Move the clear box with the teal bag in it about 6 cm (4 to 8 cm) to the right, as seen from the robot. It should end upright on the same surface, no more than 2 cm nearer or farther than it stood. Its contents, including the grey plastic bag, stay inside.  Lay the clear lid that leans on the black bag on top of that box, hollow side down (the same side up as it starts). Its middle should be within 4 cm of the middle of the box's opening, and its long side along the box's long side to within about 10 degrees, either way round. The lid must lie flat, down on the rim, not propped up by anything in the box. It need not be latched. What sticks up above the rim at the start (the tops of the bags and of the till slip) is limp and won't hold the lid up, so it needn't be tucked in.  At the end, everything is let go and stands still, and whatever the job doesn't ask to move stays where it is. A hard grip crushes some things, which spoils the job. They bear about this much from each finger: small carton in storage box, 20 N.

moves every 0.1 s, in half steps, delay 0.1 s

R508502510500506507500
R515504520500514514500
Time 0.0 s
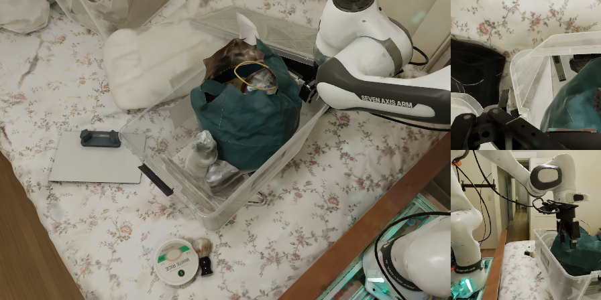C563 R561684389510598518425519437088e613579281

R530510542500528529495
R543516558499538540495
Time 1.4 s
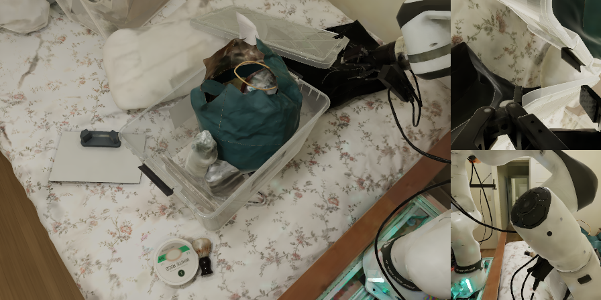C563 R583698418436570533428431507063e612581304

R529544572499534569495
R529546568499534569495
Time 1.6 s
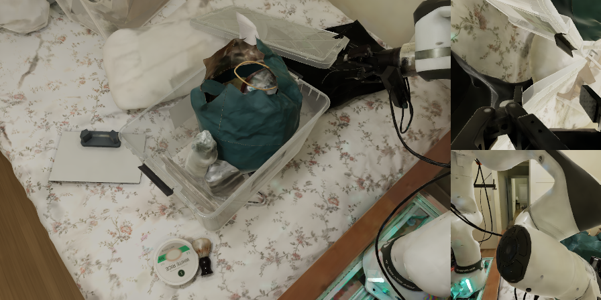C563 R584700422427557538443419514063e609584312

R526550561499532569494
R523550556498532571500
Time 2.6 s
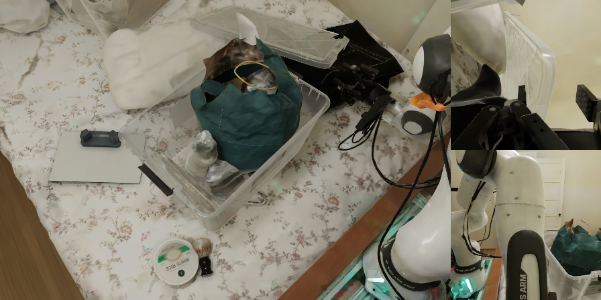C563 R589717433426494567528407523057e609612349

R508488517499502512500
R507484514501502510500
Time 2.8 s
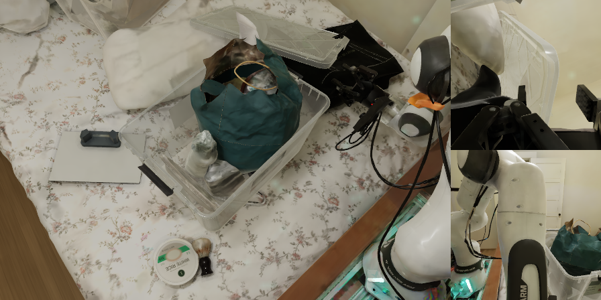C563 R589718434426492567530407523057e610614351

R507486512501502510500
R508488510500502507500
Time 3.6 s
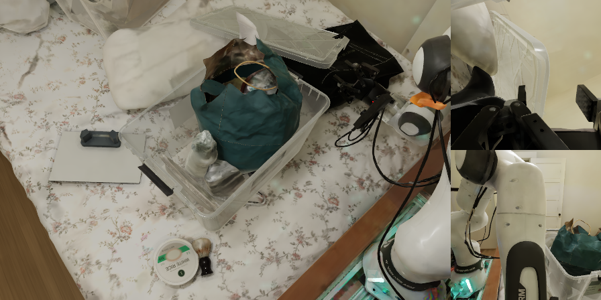C563 R590716436427489568535409522057e611614351

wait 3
R486502507
R470504516499498497500
R456504526498498496494
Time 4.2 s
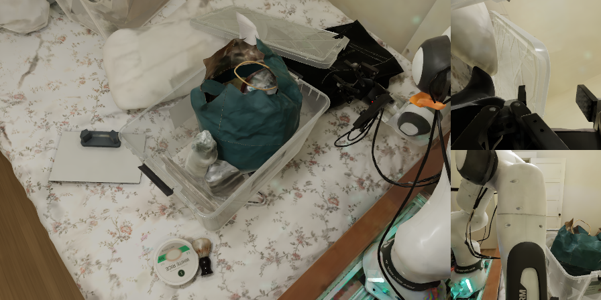C563 R589716436428488568535409522057e611615351

R449508533498498496494
R448510538496498495492
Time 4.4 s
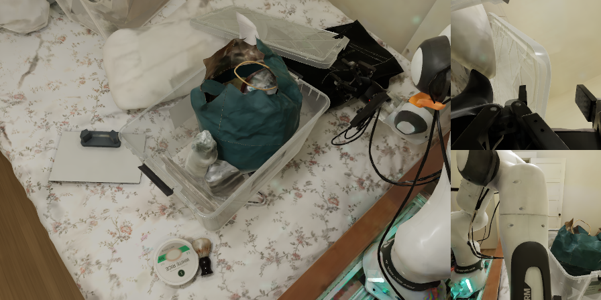C563 R586716438427487568536409521053e610615351

R450510539496498495500
R457510536494498494495
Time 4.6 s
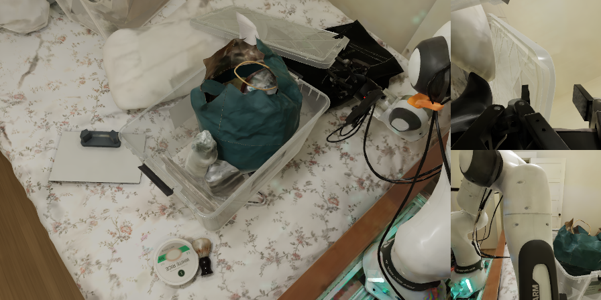C563 R583715440427487567536409521049e609615352

R463508533494500494500
R476512525494500494495
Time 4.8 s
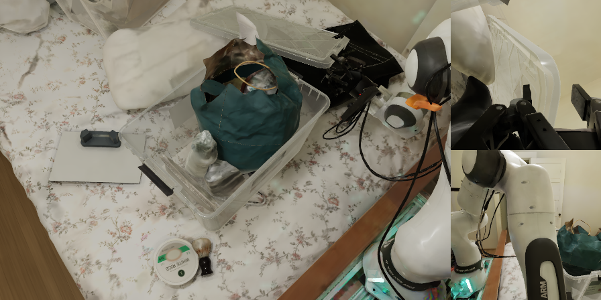C563 R580715442427486567536409521047e608615352

R483514518496500492500
R489516512496500492485
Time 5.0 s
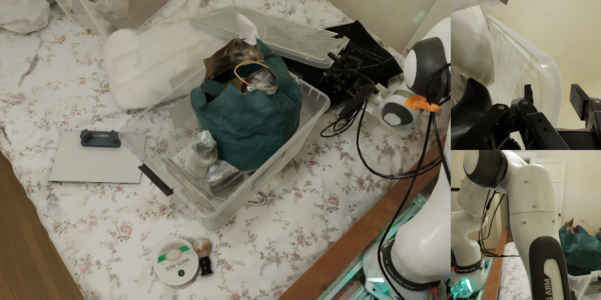C563 R578714444427486567537409522043e607615352

R493516510496502492487
R493516507496502492469
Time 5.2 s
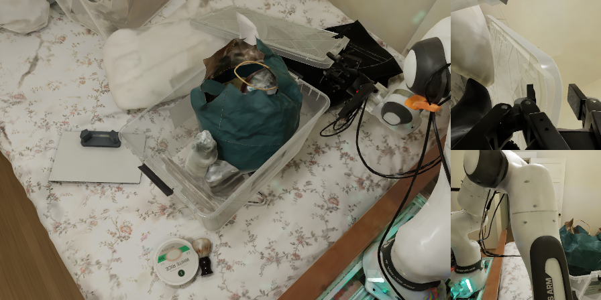C563 R578714444427486567536409522040e607615352

R491514506496500492479
R492514504496500495471
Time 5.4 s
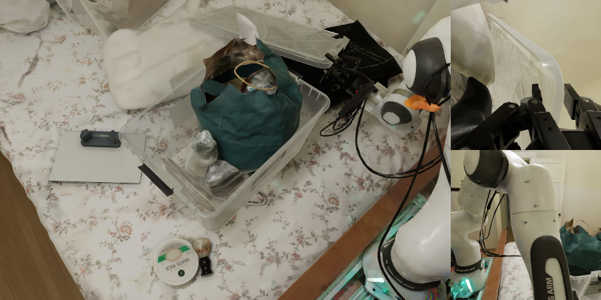C563 R578715444427487567536409522024e607615352

R494508506498500496481
R497506505498500496485
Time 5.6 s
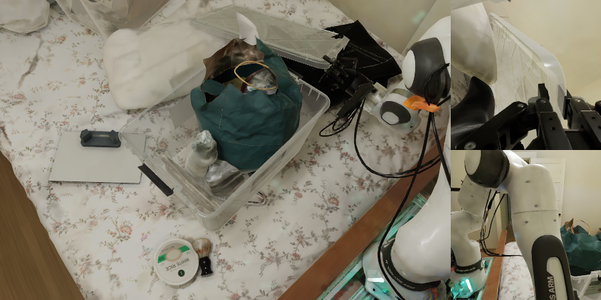C563 R577716445427488567535409523015e606615352

R498506503498500496485
R498506503498500496485
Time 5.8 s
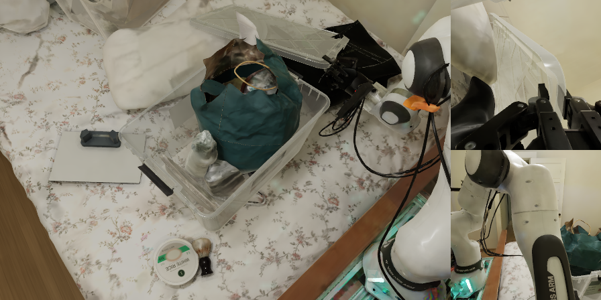C563 R577716445427488567535409523015e606615352

R499506502
R499506502
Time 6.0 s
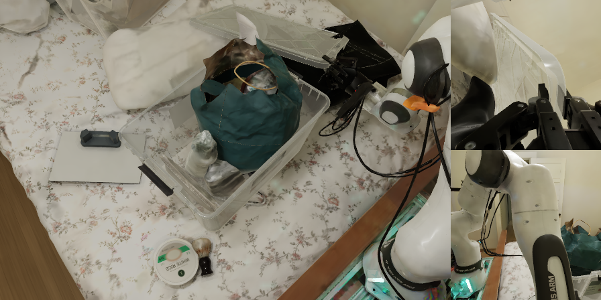C563 R577716445427489567535409523015e606615352

R500506500
R500504500
R500504500
R500504500
R500504500
R500504500
R500504500
R500504500
R503490509500502500490
R509476518502502501490
R517452528505504503490
R523430537508506506490
R523406534513504506490
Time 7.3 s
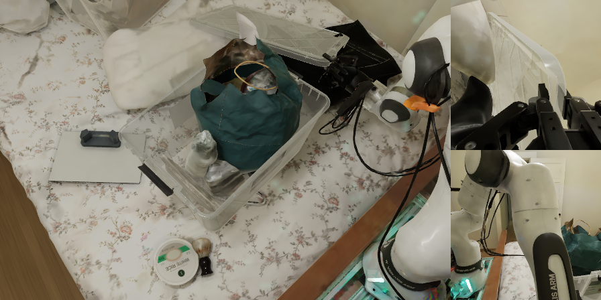C563 R577714447427488568535409522014e606615351

R521386526516502508490
R518352512527498511490
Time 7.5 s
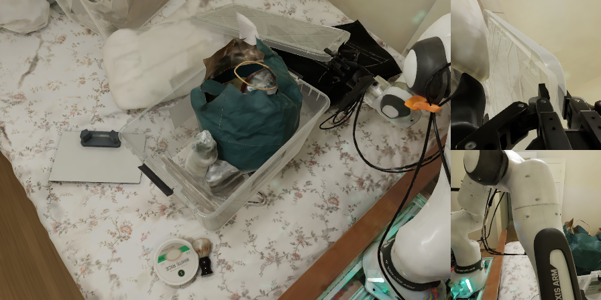C563 R578711450428488568535408521014e606614351

R515324503534492511490
R513306492542486509490
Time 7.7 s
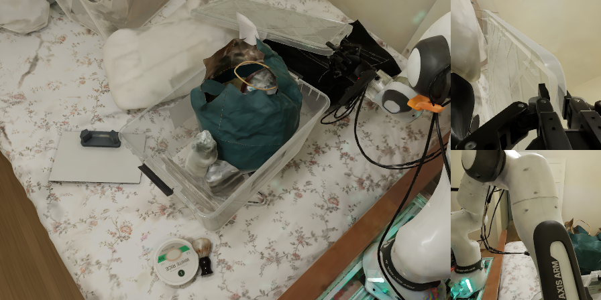C563 R579705452428486568535408518014e607612349

R511296483548480508490
R509304472552470509490
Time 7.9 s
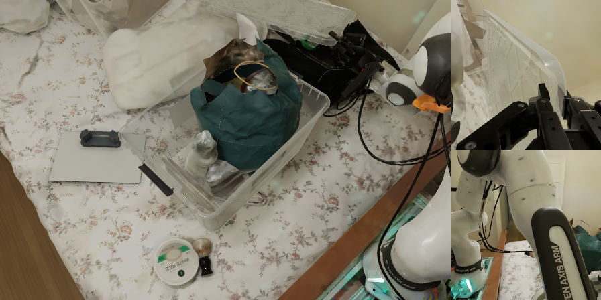C563 R579695454427481565534407512014e607608346

R507314464555464508490
R501340445549456509490
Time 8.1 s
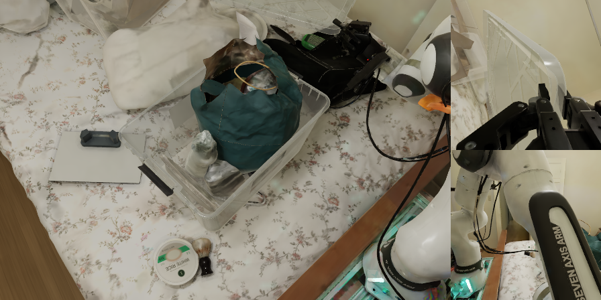C563 R579683454423475559534406506014e609606344

R494364431543450507490
R486386413535446509490
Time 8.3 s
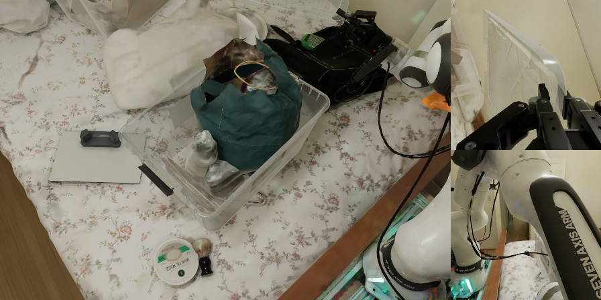C563 R578674453417470548534406500014e610605344

R483400404529442510490
R484414395524440511490
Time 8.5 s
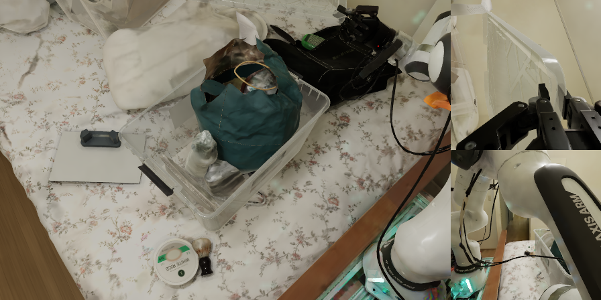C563 R575669448412469536533406499014e612605344

R486424392520438513490
R492440386515436513490
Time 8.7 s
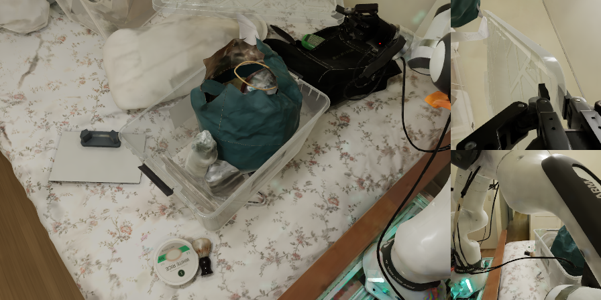C563 R572665442408468523533406499014e612606344

R499450384514436514490
R509462376512436515490
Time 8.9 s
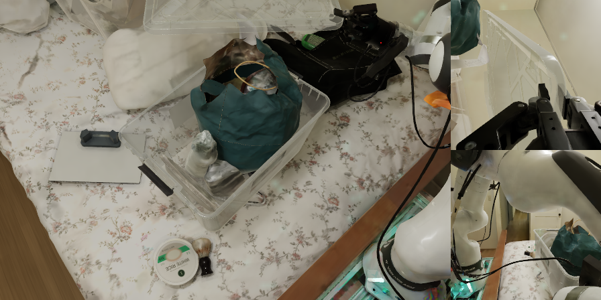C563 R569663436406468509533406502014e612606345

R515468370508436517490
R522474368505436518490
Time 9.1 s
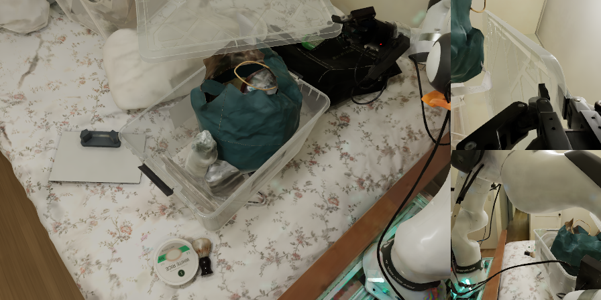C563 R567662428405468495532405506014e612608346

R525478365503436517490
R529482368503438517490
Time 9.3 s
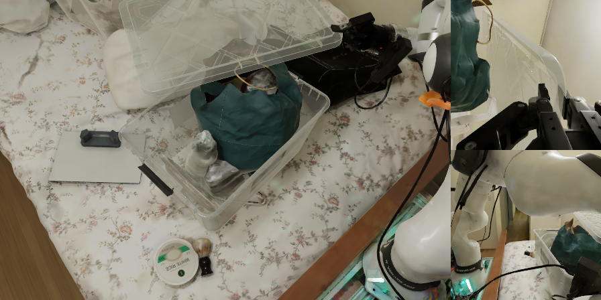C563 R566663422407468484531405509014e612609347

R529486370503438517490
R528498394504444515490
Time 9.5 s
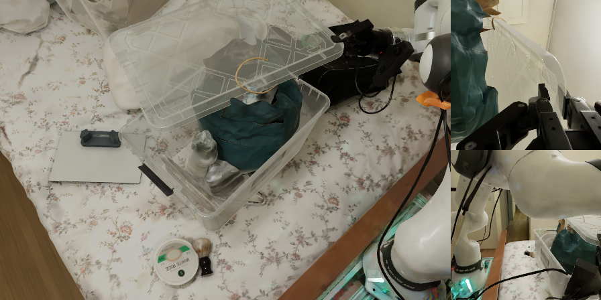C563 R566665412411469468528405516014e612612349

R526510414505450513490
R522528445508462510490
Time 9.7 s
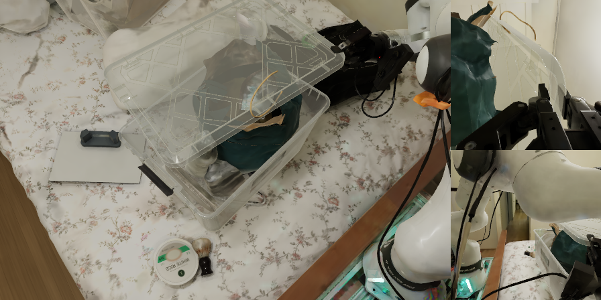C563 R565668405415470458524405519014e611614351

R522542464511470509490
R524536478509476511490
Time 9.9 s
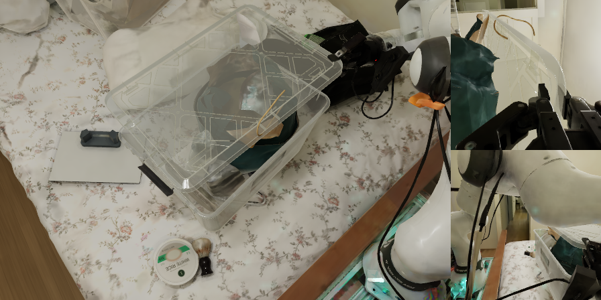C563 R565673402417473450520404520014e610617353

R526528483507482512490
R527504485504486515490
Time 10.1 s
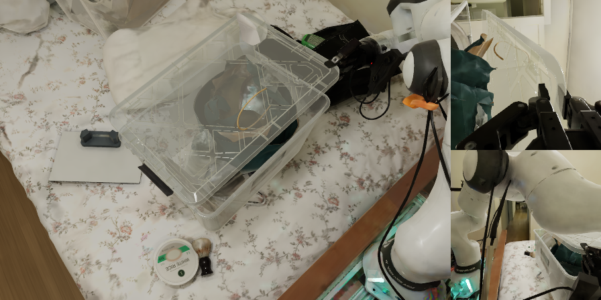C563 R564678402419475446517403519014e609621355

R528486483503490517490
R529472478503492517490
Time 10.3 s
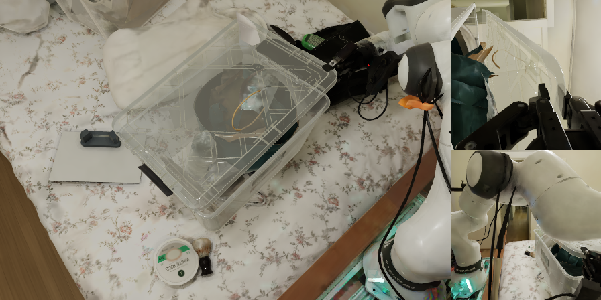C563 R564681403420477445516403518014e609623356

R530464477500492517490
R530462477500492517490
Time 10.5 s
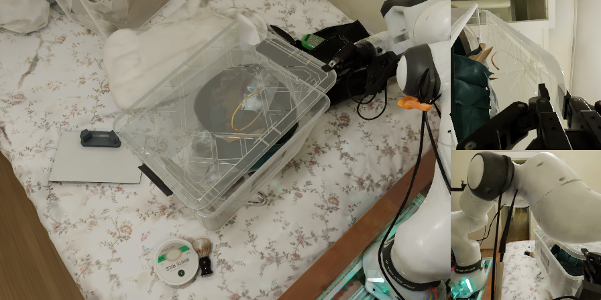C563 R564682403420477444516403518014e609624357

R530462477500494517490
R528460476498494518490
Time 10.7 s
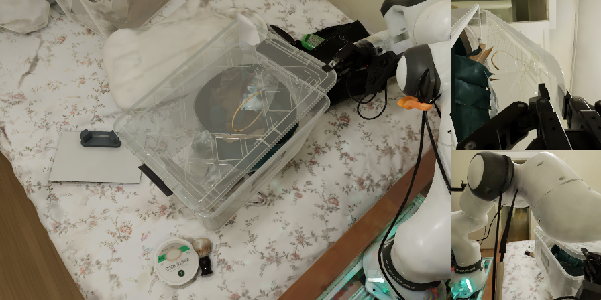C563 R564682403421477444516403517014e609624357

R525464481497494515490
R519470486497496512490
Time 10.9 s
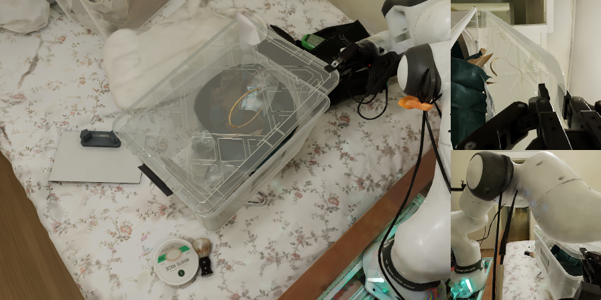C563 R566680401422475443519403517014e610624357

R508482491498498506490
R501490496
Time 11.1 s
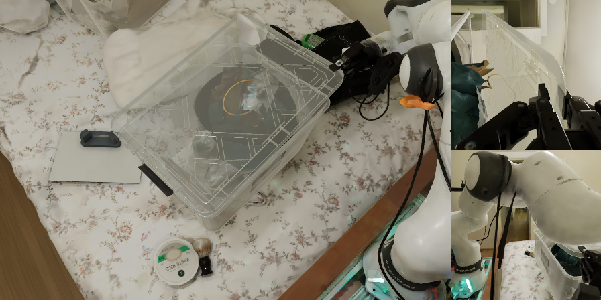C563 R568678401423472442522404518014e611624357

R497496498
R495498497
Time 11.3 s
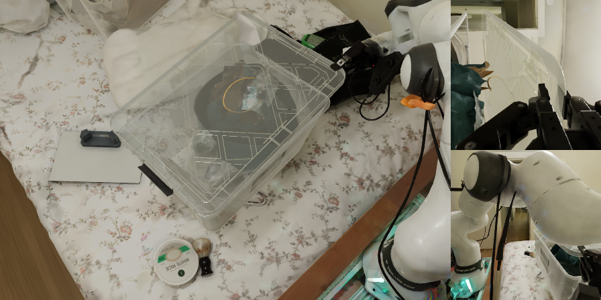C563 R568678400424471442523404518014e611624357

R497498498
hold
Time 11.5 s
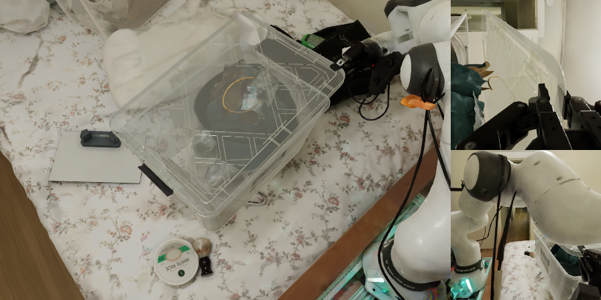C563 R568677400424471442523404518014e611624357

hold
hold
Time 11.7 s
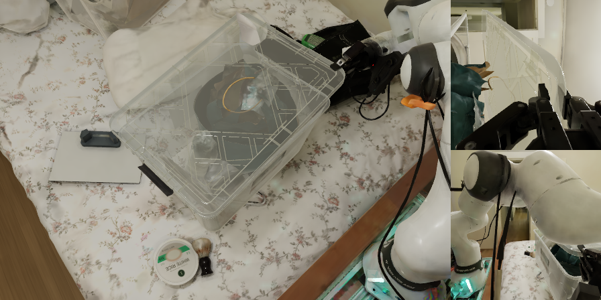C563 R568677400424471442523404518014e611624357

hold
hold
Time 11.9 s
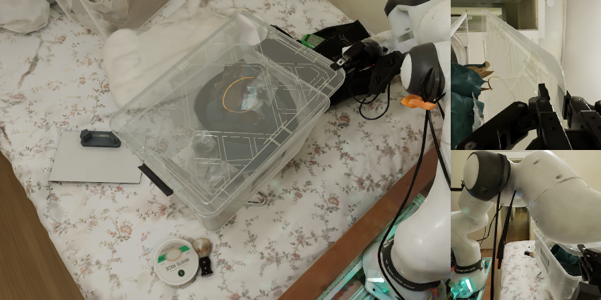C563 R568677400424471441523404518014e611624357

R498504499
R494514494500502500490
R493526488502502501490
R491538484503502502490
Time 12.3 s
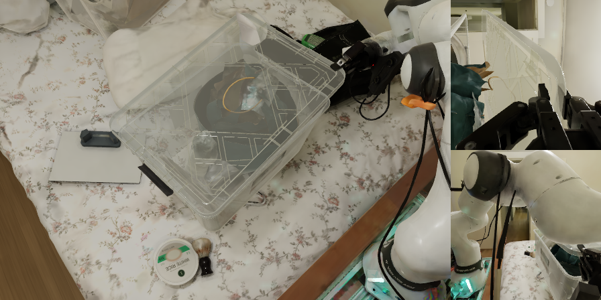C563 R568677400424471442523404518014e611624357

R488546485506502502490
R488550489
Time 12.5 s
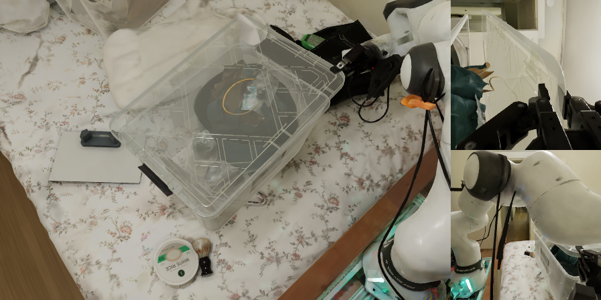C563 R568679398424471442523404517015e611624357

R490550493
R492550497
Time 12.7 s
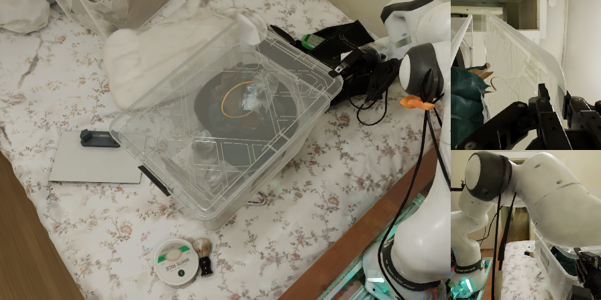C563 R567682397424472442523404516015e610624357

R496550499503502499490
R499550502504502498490
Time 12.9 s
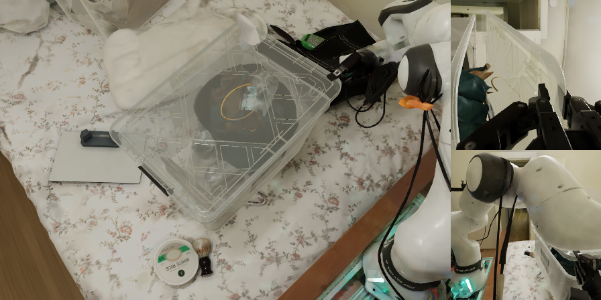C563 R567684397424472442523404516015e610625357

R499548504
R507538512
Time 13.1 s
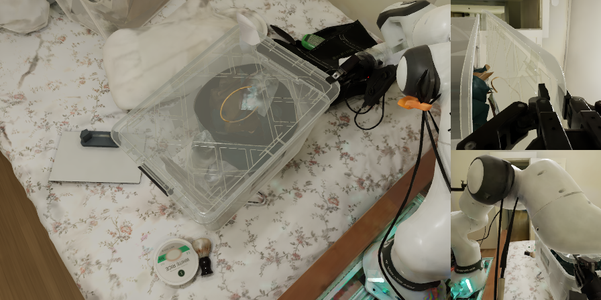C563 R567687396423472442523404516015e610626358

R512528518
R518522524
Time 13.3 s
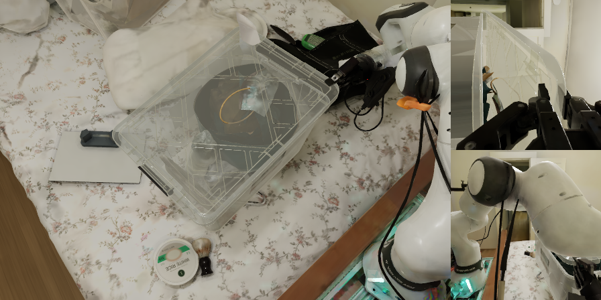C563 R567689396423473442522404515015e610627358

R523518530504500501490
R520516528
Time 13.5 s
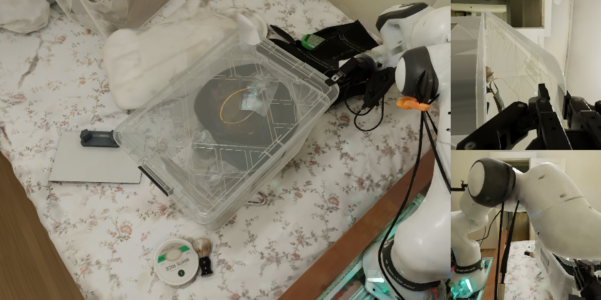C563 R567689397423473442522404515015e610628359

R516514523
R512514518
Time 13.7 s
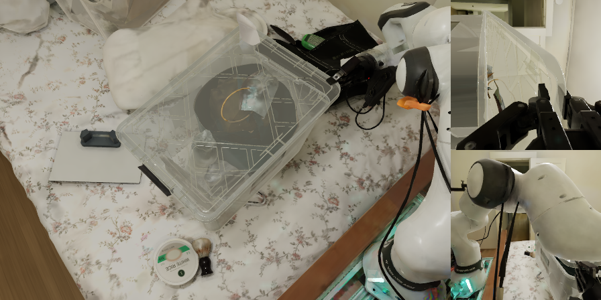C563 R568690398422474443522403514015e611628359

R507514514
R507512514
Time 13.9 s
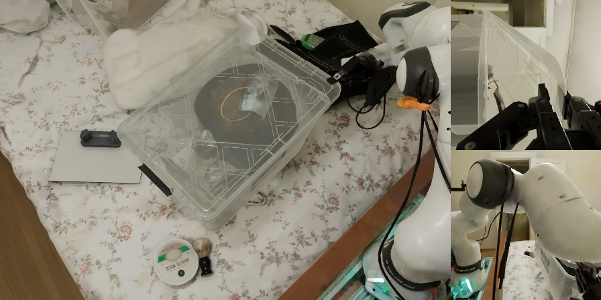C563 R569690398422474443522403513015e611629359

R508512513
R508508510
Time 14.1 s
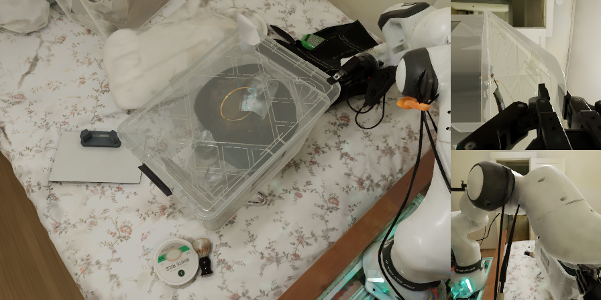C563 R569691399423474442522403513015e612630359

R506504509
R503500507
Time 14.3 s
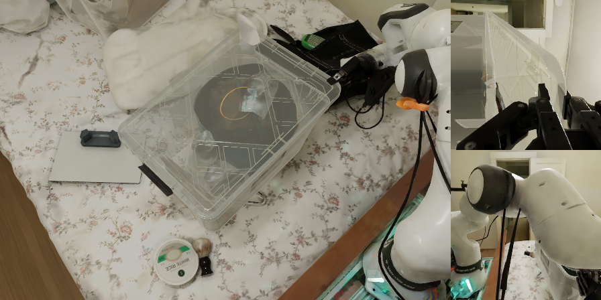C563 R569692400423474442523404513015e612632360

R502496504
R503494502
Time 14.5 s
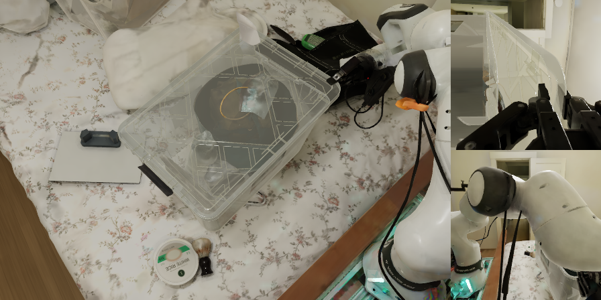C563 R569692400423474442523404513015e612632360

R502494501
R503496499
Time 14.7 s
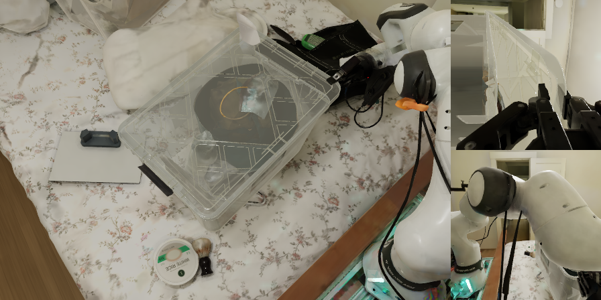C563 R569692400423474441523404513015e612632360

R503496499
R503496499
R503496499
